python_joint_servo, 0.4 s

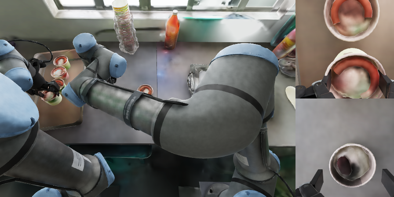R joints -32 -126 -77 -68 90 152, 495 223 94, 1 -1 -100, -100 10 -1, 87. L joints -51 -99 -116 -55 90 28, 460 510 91, 0 0 -100, 18 -98 0, 69. Camera 76 -3 748, 49 1 -87, 1 -100 -1
right.servo_j([-0.565, -2.192, -1.339, -1.186, 1.563, 2.656])
right.gripper.move(0.087)
left.servo_j([-0.888, -1.729, -2.023, -0.961, 1.574, 0.492])
left.gripper.move(0.069)

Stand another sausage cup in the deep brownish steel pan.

right.servo_j([-0.561, -2.204, -1.342, -1.173, 1.564, 2.660])
right.gripper.move(0.088)
left.servo_j([-0.884, -1.747, -2.031, -0.935, 1.573, 0.501])
